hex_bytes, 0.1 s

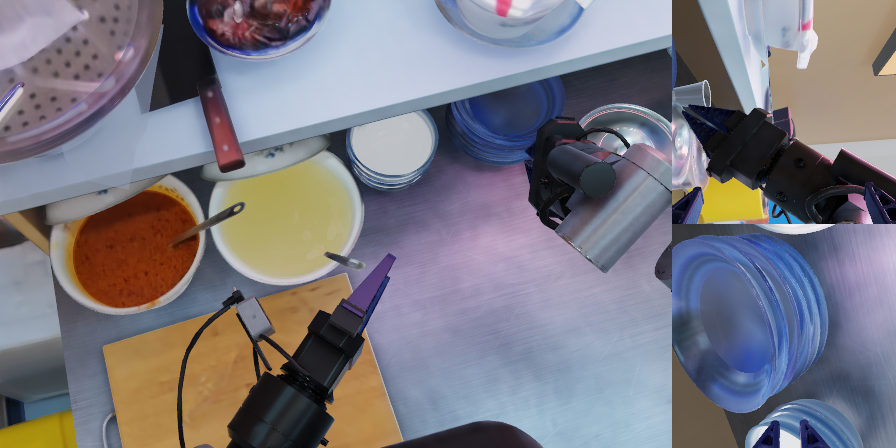R 266 882 447, 1 80 60, -5 60 -80, 12. L 52 752 241, 52 -4 85, 0 -100 -5, 83. Camera 1084, 0 93 37, 100 0 0

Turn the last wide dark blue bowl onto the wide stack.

7FF80F7C9800800800DFA8008008008008008002F0
